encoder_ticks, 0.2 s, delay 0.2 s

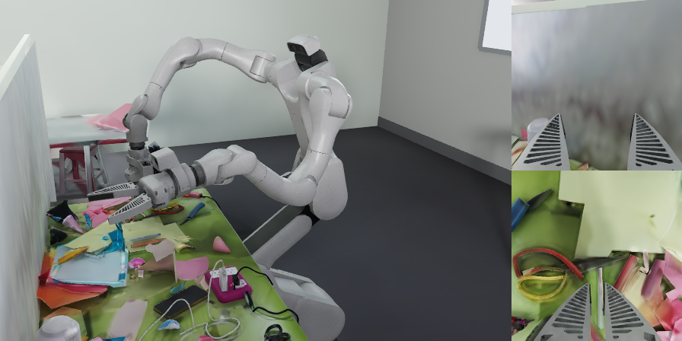R joints 44 -28 -154 -87 52 -16 42, 383 -252 26, 0 0 -100, 99 13 0, 22. L joints 55 2 -14 -116 -3 48 -1, 608 391 329, 98 19 -11, 20 -98 8, 119. Base. Camera 741 1530 821, -40 -85 -34, -91 42 0
2549,1728,295,1058,2643,1864,2522,22,2676,2068,1885,723,2010,2590,2041,119,0,0,2048

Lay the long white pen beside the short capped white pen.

2535,1731,296,1068,2642,1867,2518,22,2676,2068,1885,723,2010,2590,2041,119,0,0,2048
